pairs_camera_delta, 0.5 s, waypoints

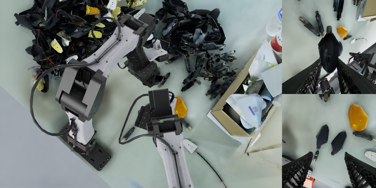R 43 93 979, -10 4 99, 93 36 8, 81. L 23 -42 991, 30 61 73, 58 48 -65, 37. Camera 1052, 0 -24 -97

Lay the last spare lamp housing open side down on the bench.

R: position x=+36 y=-10 z=-27 rotation rx=+24.1 ry=+1.3 rz=-17.3 grip=+1 | L: position x=+32 y=+32 z=-36 rotation rx=-20.1 ry=-11.0 rz=-13.8 grip=-11
